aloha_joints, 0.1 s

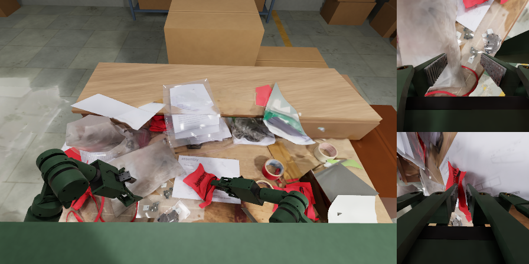R joints 89 -90 48 95 13 -51 -110, 403 -78 66, 39 59 -71, -37 -60 -71, 16. L joints -81 -94 134 -135 4 115 22, 354 231 143, 14 -26 -96, -88 -47 0, 68. Torso joints 319. Base. Head 0 54. Camera 115 0 849, 58 0 -81, 0 -100 1
[-1.413, -1.648, 2.342, -2.351, 0.074, 2.005, 0.387, 0.80, 1.559, -1.566, 0.840, 1.655, 0.221, -0.887, -1.919, 0.19, 0.319, 0.000, 0.000, 0.000, 0.000, 0.948]

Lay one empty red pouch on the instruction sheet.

[-1.413, -1.648, 2.342, -2.351, 0.074, 2.005, 0.387, 0.82, 1.556, -1.562, 0.842, 1.618, 0.237, -0.841, -1.934, 0.47, 0.319, 0.000, 0.000, 0.000, 0.000, 0.947]
